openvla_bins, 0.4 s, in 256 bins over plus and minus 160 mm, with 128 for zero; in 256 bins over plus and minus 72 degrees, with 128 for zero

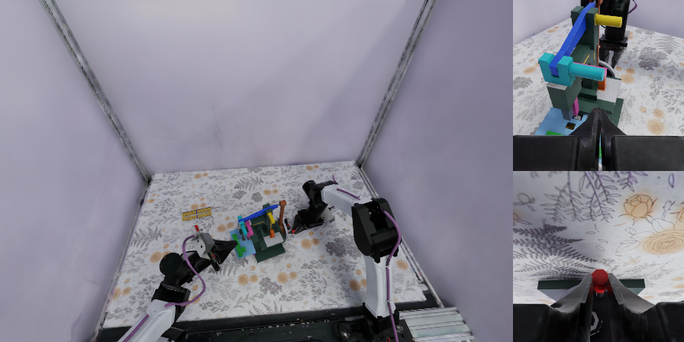R 169 248 940, -23 74 64, 34 67 -66, 15. L -74 234 724, 81 -48 34, 58 57 -58, 0. Camera 879, -2 -70 -72

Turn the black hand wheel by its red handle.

129 119 108 130 128 129 27 128 128 128 128 128 128 0
